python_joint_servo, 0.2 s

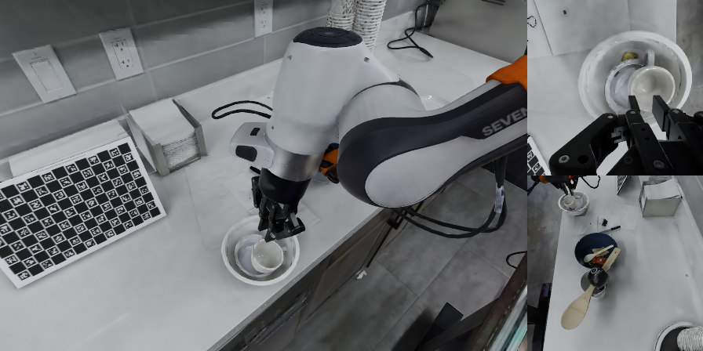R joints 20 16 21 -115 -1 139 -39, 470 430 114, 5 18 -98, -99 16 -2, 23. Camera 256 618 570, 53 -43 -73, -63 -78 1
arm.servo_j([0.354, 0.287, 0.374, -2.006, -0.019, 2.427, -0.674])
arm.gripper.move(0.023)

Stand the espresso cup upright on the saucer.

arm.servo_j([0.324, 0.340, 0.383, -1.991, 0.025, 2.457, -0.741])
